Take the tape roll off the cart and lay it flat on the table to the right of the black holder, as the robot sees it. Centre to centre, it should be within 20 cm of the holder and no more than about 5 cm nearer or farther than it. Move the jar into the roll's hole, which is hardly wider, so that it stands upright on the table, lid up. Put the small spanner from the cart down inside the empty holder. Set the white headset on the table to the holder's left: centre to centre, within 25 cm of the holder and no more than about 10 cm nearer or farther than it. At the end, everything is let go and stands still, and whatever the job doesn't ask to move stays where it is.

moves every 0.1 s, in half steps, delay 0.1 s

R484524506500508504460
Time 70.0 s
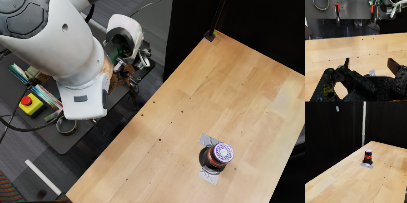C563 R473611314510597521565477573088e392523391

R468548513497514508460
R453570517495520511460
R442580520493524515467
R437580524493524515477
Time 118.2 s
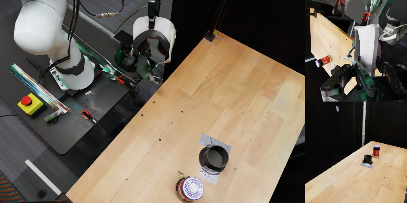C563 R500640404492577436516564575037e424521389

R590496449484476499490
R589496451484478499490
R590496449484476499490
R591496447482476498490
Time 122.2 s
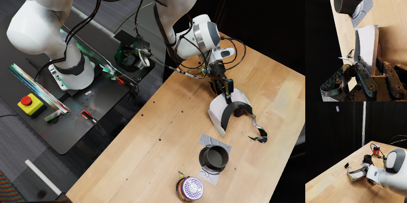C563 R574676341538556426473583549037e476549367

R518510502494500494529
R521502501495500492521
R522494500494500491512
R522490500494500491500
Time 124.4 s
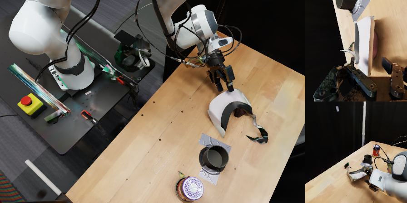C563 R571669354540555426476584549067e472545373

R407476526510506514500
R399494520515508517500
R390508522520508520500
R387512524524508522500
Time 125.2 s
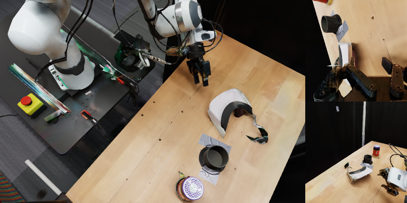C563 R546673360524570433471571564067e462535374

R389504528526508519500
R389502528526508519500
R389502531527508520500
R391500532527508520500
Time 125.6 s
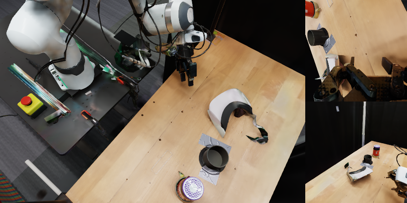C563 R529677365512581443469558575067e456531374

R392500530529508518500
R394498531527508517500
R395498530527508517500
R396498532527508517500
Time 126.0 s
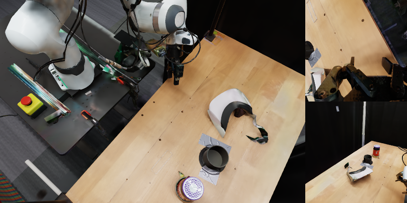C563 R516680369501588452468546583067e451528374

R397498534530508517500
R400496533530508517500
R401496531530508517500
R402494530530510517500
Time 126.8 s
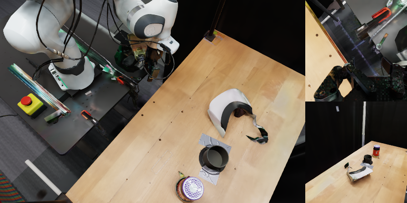C563 R489683379477595478473515595067e441524376

R459492512517504506500
R468492508515504503500
R475492505513502501500
R481492504512502500500
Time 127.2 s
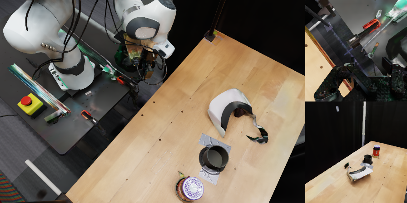C563 R482684381471595487476506597067e439523377

R483492504510502499500
R483492504510502499500
R484492502508502498500
R487490501508500498500
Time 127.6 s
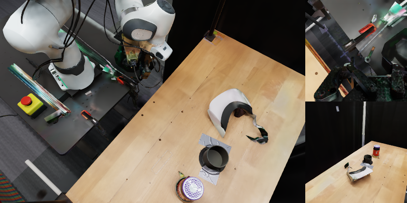C563 R480684382469595491478502597067e439523377

R494490498
R499488497
R500488496
R502488497
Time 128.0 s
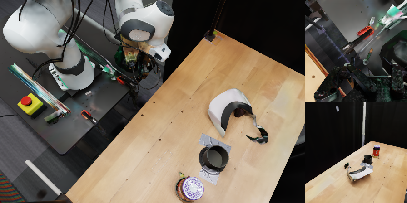C563 R479684383468594493478500598067e438523377

R502488497
R503488495
R503490495
R502494494
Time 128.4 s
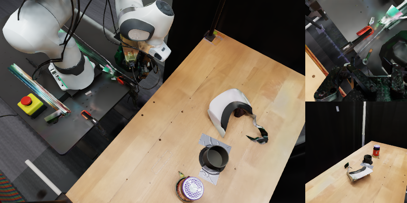C563 R479683382469595493478500597067e436522378

R499496497
hold
hold
hold
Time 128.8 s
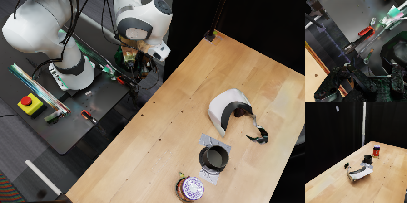C563 R479682382470595493477500597067e435522379

R503504502
R502504501
R502504501
R501502503
R501502503
R501502503
R503508507500514500466
R505512510500528500466
R507516512500540500469
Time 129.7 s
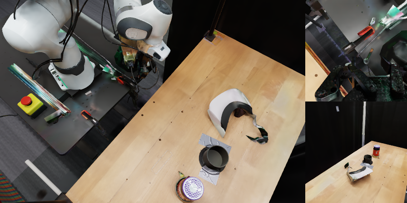C563 R479683383471595495483500599049e435522378

R508518513500546500479
R510518514500548500488
R510518514500548500500
R506528509500536500500
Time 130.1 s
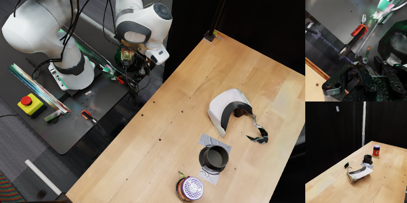C563 R479685384471596501502500600032e438523377

R502538504500522500500
R499534502501514503500
R498534499501508503500
R501534498
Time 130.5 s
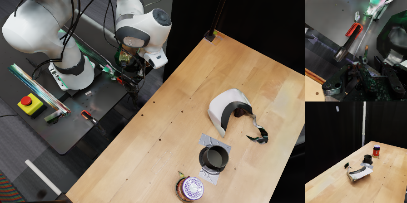C563 R479689385472596504511499599032e442524374

R504526498
R506524499
R506522499
R506522499
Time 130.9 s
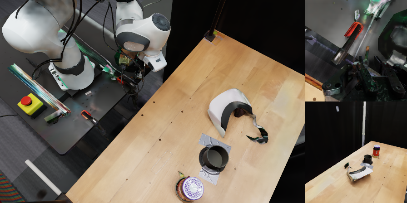C563 R479692385472596505512498599032e446526372

R506522499
R504520500
R504520500
R505518503
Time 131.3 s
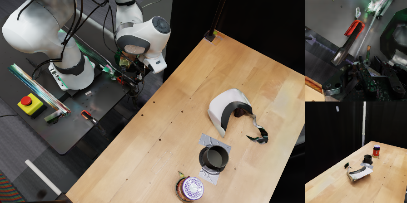C563 R479694384472596505512498599032e449527370

R505518503
R503514502
R504510500
R504508500
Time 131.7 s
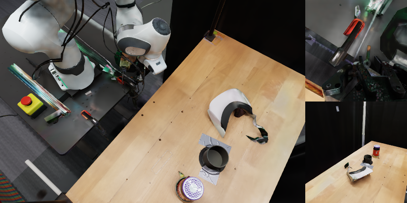C563 R479695385471596505512498599032e450528370

R504506500
R504506500
R503506499
R502504501
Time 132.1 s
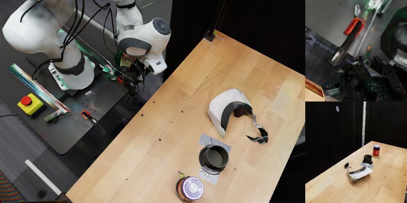C563 R479695385471596504512499599032e451529370

R502504501
R502504501
R502504501
R502504501
R502504501
R502504501
R502504501
R502500501
R502496501
R502496501
R502496501
R502496501
R502496501
R502496501
R502496501
R502496501499502502468
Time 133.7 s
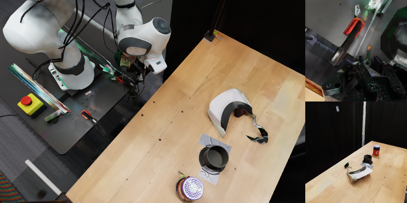C563 R479695385471596504512500599031e451528370

R502496501499502502468
R500500500500500500472
R500500500500500500481
R500500500500500500483
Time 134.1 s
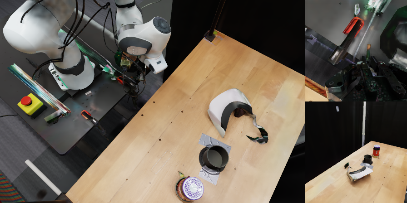C563 R480695385472596504512500599018e451528370

R500500500500500500483
R506484499500500500483
R511468498
R522426495
R532386492
R547364471499498497490
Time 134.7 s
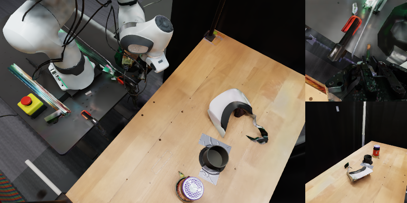C563 R483691386471596505513499599018e446526372

R559358453497500493490
R560392437495502490490
R559428431495504490490
R555460430498506489490
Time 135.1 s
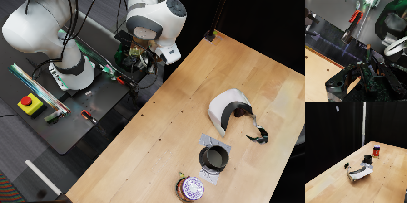C563 R495674379477597502515501599018e434522377

R555478426498506492490
R557486423498506492490
R562492423499506490490
R565496425499506490490
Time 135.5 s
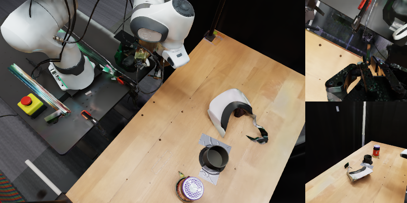C563 R505671367484599501521502598018e434522375

R566500424499504490490
R566500424499504490490
R566500424499506490490
R564500423499506490490
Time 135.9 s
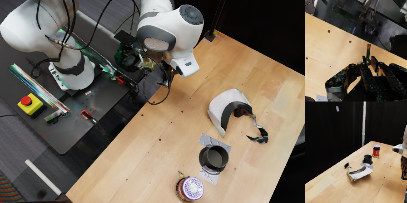C563 R514670356490599500525503597018e438523371

R564500423498506489490
R564498420498506489490
R562498419498506489490
R562498419498506489490
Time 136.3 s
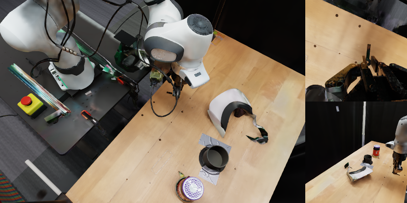C563 R523669346495600498528503596018e441525366

R560498418498506489490
R560500418499506490490
R559500417499506490490
R558498414499504490490
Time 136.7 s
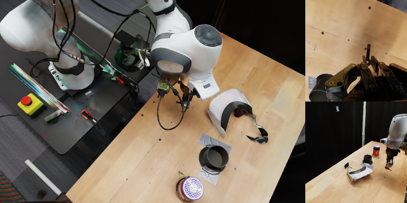C563 R531668334501600497533503594018e445527362

R558498411498504489490
R557498413498502489490
R555498412498502489490
R553498411499502490490
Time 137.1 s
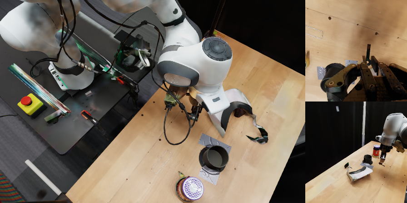C563 R540667320507600494538502592018e449531356

R554498409498502492490
R553498408498502489490
R554498406498504489490
R553500408496504488490
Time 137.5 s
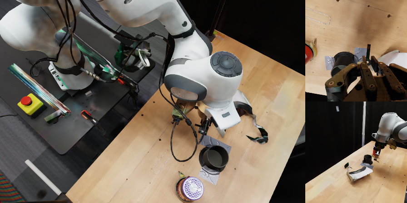C563 R547666309512599492541502591018e452534352

R549498413498502489490
R543500423498502489490
R536498433499500490490
R531498444500500493490
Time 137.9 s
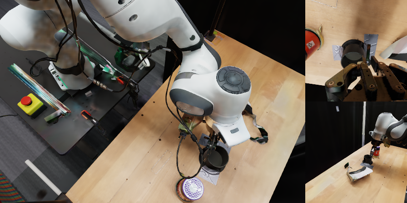C563 R553666297517598489545502589018e455538347

R525498454502498494490
R522498462502498494490
R515498474
R511498479
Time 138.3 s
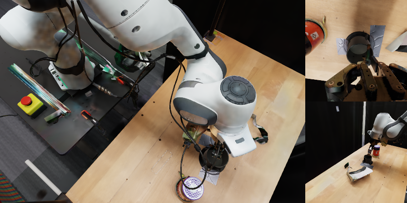C563 R556666292519598488546502589018e457540345

R510498480502498497490
R511496479
R511496476502498497490
R511498476503498495490
